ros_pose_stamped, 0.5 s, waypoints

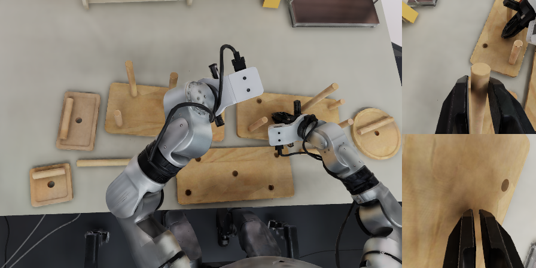R 393 -114 26, 53 33 -78, 74 28 62, 4. L 373 57 206, 44 -61 -66, -89 -37 -25, 14. Camera 146 204 704, 26 -15 -95, 0 -99 16
right_pose: {position: {x: 0.3925, y: -0.1137, z: 0.0261}, orientation: {x: 0.521, y: 0.786, z: 0.301, w: 0.140}}
right_gripper: {position: 0.0045}
left_pose: {position: {x: 0.3735, y: 0.0568, z: 0.2062}, orientation: {x: 0.728, y: -0.549, z: 0.392, w: 0.121}}
left_gripper: {position: 0.0144}

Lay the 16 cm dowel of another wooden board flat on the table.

right_pose: {position: {x: 0.3907, y: -0.1146, z: 0.0230}, orientation: {x: 0.522, y: 0.788, z: 0.296, w: 0.136}}
right_gripper: {position: 0.0049}
left_pose: {position: {x: 0.3191, y: 0.1502, z: 0.1045}, orientation: {x: 0.745, y: -0.643, z: 0.169, w: -0.057}}
left_gripper: {position: 0.0000}
